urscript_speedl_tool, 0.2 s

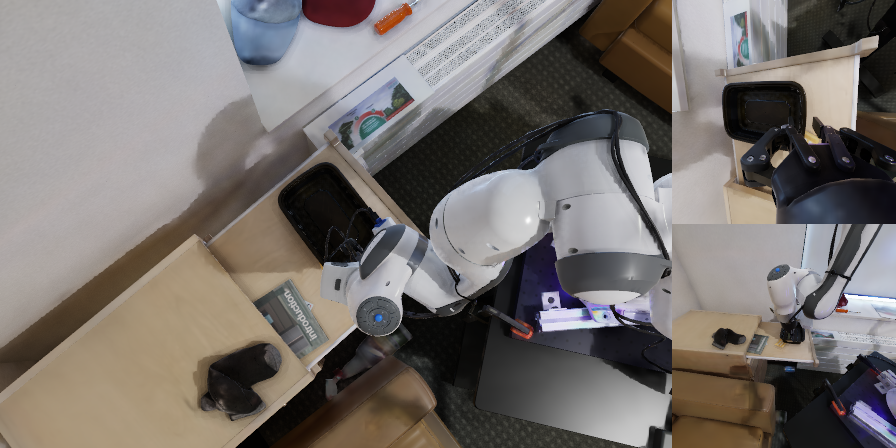R 50 1371 155, -3 93 37, 58 32 -75, 36. Camera 1409, 0 99 16, 100 0 0

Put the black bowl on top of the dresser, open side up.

speedl(in_tool([-0.001, 0.000, 0.067, 0.00, 0.00, 0.00]), a=5)
rq_move(148)
